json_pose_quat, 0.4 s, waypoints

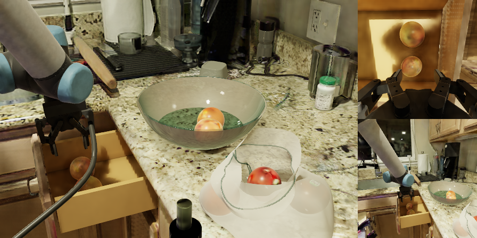R 443 293 -53, 5 -1 -100, -96 29 -5, 65. Camera 80 -570 488, 57 68 -46, 77 -64 0
{"arm": {"position": [0.443, 0.293, -0.053], "rotation": [0.015, -0.596, 0.803, -0.019], "gripper": 0.065}}

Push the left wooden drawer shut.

{"arm": {"position": [0.395, 0.295, -0.014], "rotation": [0.042, -0.595, 0.801, -0.054], "gripper": 0.055}}
